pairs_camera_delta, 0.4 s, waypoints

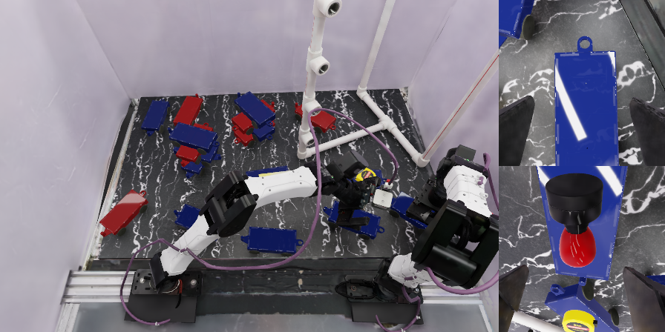R 507 114 906, 26 50 83, -65 73 -23, 91. L 336 140 898, 77 55 31, -42 81 -41, 92. Camera 939, -5 -53 -84

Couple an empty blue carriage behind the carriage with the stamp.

R: position x=+3 y=+26 z=+45 rotation rx=-8.2 ry=-4.2 rz=+2.6 | L: position x=-2 y=+27 z=+41 rotation rx=-1.8 ry=-4.1 rz=+2.1
